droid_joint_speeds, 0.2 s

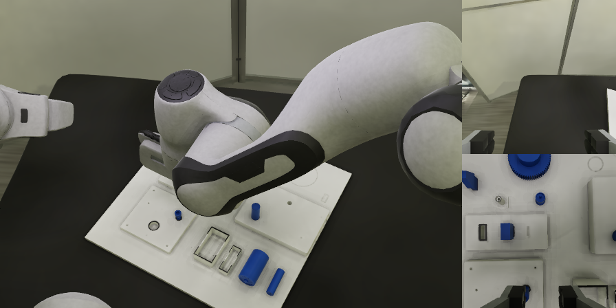R joints 10 42 36 -108 -38 138 138, 453 183 84, 2 -1 -100, -42 -91 0, 27. L joints 95 36 -58 -125 119 185 -24, 518 481 209, 71 -1 -71, -1 -100 0, 75. Camera -125 64 955, 61 5 -79, 9 -100 0

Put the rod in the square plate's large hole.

[-0.28, -0.18, 0.03, -0.31, -0.02, 0.13, -0.14, 0.58, 0.00, 0.00, 0.00, 0.00, 0.00, 0.00, 0.00, 0.00]
